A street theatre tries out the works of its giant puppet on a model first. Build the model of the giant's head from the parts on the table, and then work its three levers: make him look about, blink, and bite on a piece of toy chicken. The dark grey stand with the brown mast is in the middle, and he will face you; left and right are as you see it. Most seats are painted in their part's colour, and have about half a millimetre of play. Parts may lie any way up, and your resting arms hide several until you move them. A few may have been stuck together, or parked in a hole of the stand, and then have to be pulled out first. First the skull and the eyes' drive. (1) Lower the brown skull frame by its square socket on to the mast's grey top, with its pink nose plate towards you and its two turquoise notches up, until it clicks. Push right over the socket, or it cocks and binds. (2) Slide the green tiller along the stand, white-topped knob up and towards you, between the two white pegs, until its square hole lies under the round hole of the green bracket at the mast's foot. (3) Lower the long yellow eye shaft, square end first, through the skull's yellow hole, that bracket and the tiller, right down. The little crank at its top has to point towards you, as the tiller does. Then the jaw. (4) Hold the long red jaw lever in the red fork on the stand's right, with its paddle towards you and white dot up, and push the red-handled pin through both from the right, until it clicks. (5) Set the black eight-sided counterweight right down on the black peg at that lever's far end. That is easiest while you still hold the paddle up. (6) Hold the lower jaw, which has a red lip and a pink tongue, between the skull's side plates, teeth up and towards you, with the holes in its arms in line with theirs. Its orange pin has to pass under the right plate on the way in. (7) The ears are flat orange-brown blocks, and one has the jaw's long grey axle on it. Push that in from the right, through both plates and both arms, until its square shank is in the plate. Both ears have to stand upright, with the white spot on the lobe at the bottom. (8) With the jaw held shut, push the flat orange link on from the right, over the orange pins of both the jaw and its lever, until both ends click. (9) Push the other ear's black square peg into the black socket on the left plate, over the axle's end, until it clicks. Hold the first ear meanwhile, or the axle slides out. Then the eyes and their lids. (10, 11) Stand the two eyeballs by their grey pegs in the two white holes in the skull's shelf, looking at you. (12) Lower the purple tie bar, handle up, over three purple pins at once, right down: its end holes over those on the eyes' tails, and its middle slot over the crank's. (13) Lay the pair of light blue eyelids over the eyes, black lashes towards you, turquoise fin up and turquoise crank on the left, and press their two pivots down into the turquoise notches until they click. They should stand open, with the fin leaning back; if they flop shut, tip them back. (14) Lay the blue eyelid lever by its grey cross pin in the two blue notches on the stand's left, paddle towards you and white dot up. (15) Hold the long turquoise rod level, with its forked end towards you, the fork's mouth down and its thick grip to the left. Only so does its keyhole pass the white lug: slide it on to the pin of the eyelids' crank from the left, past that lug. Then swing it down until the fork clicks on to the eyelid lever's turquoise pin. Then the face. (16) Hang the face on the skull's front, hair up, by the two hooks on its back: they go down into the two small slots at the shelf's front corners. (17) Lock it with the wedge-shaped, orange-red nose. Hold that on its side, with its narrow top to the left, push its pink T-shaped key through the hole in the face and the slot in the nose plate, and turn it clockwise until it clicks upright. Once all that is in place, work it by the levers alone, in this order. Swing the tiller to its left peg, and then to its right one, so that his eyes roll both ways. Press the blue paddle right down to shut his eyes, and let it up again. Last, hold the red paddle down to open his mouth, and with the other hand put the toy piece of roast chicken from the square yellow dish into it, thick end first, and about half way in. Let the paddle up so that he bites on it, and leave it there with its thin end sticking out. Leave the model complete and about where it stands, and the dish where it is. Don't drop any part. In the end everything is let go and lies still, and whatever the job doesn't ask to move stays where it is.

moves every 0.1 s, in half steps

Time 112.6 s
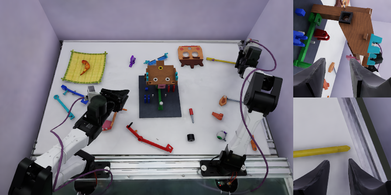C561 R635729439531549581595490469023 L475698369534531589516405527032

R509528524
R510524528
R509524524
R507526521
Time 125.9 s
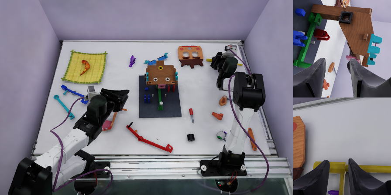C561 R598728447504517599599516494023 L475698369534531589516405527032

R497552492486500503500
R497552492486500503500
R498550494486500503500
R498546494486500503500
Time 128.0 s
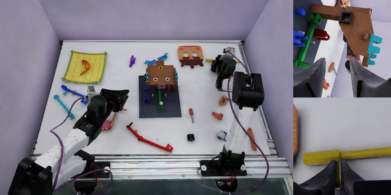C561 R598734446503523597598517492005 L475698369534531589516405527032

R500500500500500500495
R500500500500500500495
R502500499500500500495
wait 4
R500480500499500503495 L508482512516506520500
R497458499499500504495 L514466522529512539500
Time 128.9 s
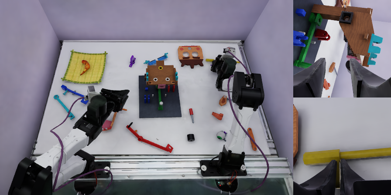C561 R598734446503523597598517492005 L475699369534532589519406526032

R480426499505496513496 L535434545547520560500
R463394498510494522495 L551396565564524571500
R431362491518490532495 L568364578575526577500
R402346482522484539496 L573358578580526582500
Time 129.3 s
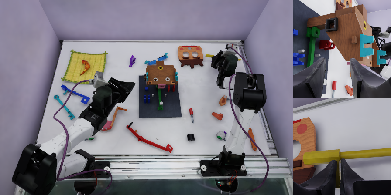C561 R594723447500518598596526495005 L482689378537523590549413502032

R381350464521478546496 L573362578584520585500
R377362453520476550496 L572366576584514587500
R382368444517474553496 L574370575585508589500
R387366439520474555496 L573368574586504586500
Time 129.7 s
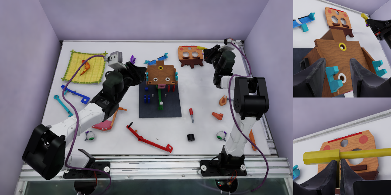C561 R576704441487507599588547508005 L494674389541506591577443469032

R383360436520470556496 L576368568584500580500
R382356432522466560496 L580372563582496575500
R379356431520460563496 L578382551575492567500
R379360429517456566496 L572392542568490559500
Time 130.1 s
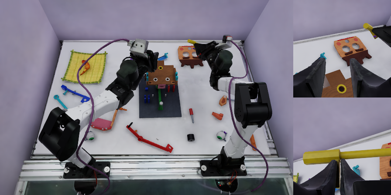C561 R558685434471492596569567526005 L507661399544490589588486455032

R377366425514450567496 L553412530554490544500
R376370421512446570496 L539426520543490531500
R378378421509442567496 L520444510530492519500
R382380421507440566496 L511456502520496510500
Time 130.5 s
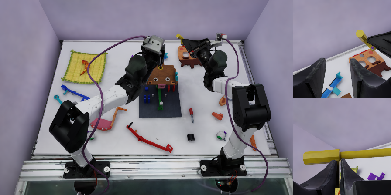C561 R541672426456478587541581541005 L512654403544482588590507457032

R394388423506440559496 L508464497514498503500
R405392430506442553496 L507466495511498500500
R427410445507454542496 L507468495510500499500
R445438460503464531496 L507468495509500497500
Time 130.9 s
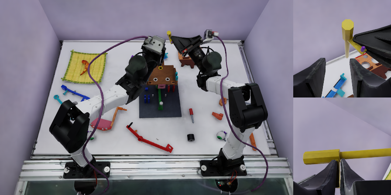C561 R525658416442462572506587550005 L512654403543481588590511458032

R471470479498478518496 L509470495508500497500
R486484490500486511496 L508480497
R495488498500494506496 L504492499
R498488501 L501504502
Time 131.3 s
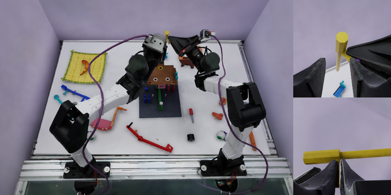C561 R522655413439458567495587549005 L513648402543477587590512458032

R498490501 L499512503
R499490503 L501512502
R499492503 L501508502
R499496503 L500508500
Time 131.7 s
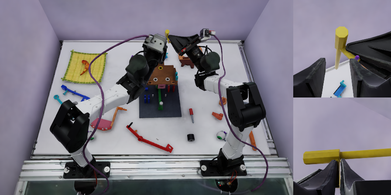C561 R522654413439457567493587550005 L513649403543477587590512459032

L498506501
R498504501 L498506501
L500506500
L500506500
L500506500
L500506500
L500506500
L500504500
L500504500
L500504500
L500504500
L500506500
L500504500
L500504500
L498504501
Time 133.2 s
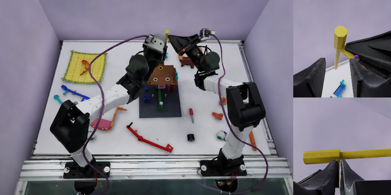C561 R522654414439457567493587550005 L513649403543477587590512459032

hold
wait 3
L511496513508498506500
L521490522514496510500
L523488524516496509500
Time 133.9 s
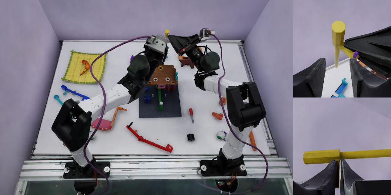C561 R522654414439457567493587550005 L515653404543480588590516459032

L520472527516496503500
L514446522516496496500
L510432516516498492500
L507434514516498490500
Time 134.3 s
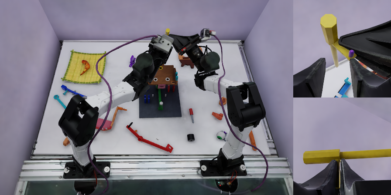C561 R522653414441457568494587549005 L517655408544481588589520460032

R496504495 L504436516516498490500
R494504494501494496496 L506434517514498491500
R491504493501494496496 L507432519516498490500
R488504490501492496496 L505432520515498488500
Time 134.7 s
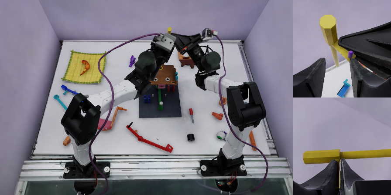C561 R525653416443457570494587549005 L520655409544482588589520459032

R483504487501490496496 L501430521517498488500
R479504484501488496496 L497430516517498488500
R474504482502486495496 L494430513517498488500
R471504479502486493496 L491430510517498488500
